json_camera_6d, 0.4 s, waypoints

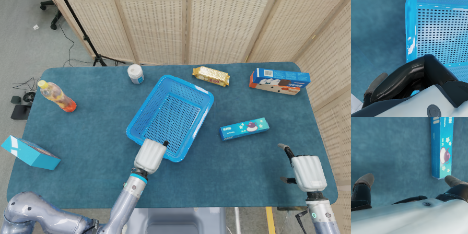R 382 161 675, -14 -3 99, -12 -99 -4, 105, tips 11 70 136, 4 163 140, -6 84 87, -22 83 79, -40 84 73. L -64 142 716, 12 19 97, 47 -88 11, 70, tips -7 81 131, 3 144 139, 14 80 94, 26 83 71, 44 81 67. Camera 846, -3 -39 -92
{"right": {"position": [0.382, 0.161, 0.675], "rotation": [-0.983, 0.125, -0.133, -0.120, -0.992, -0.044], "gripper": 0.105, "thumb": [0.011, 0.070, 0.136], "index": [0.004, 0.163, 0.140], "middle": [-0.006, 0.084, 0.087], "ring": [-0.022, 0.083, 0.079], "little": [-0.040, 0.084, 0.073]}, "left": {"position": [-0.064, 0.142, 0.716], "rotation": [-0.877, -0.441, 0.193, 0.466, -0.878, 0.112], "gripper": 0.070, "thumb": [-0.007, 0.081, 0.131], "index": [0.003, 0.144, 0.139], "middle": [0.014, 0.080, 0.094], "ring": [0.026, 0.083, 0.071], "little": [0.044, 0.081, 0.067]}}

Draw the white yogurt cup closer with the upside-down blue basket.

{"right": {"position": [0.382, 0.161, 0.675], "rotation": [-0.983, 0.125, -0.133, -0.120, -0.992, -0.044], "gripper": 0.105, "thumb": [0.011, 0.070, 0.136], "index": [0.004, 0.163, 0.140], "middle": [-0.006, 0.084, 0.087], "ring": [-0.022, 0.083, 0.079], "little": [-0.040, 0.084, 0.073]}, "left": {"position": [-0.045, 0.141, 0.718], "rotation": [-0.878, -0.433, 0.205, 0.459, -0.882, 0.106], "gripper": 0.069, "thumb": [-0.007, 0.081, 0.131], "index": [0.003, 0.143, 0.139], "middle": [0.014, 0.080, 0.094], "ring": [0.026, 0.083, 0.071], "little": [0.044, 0.081, 0.067]}}
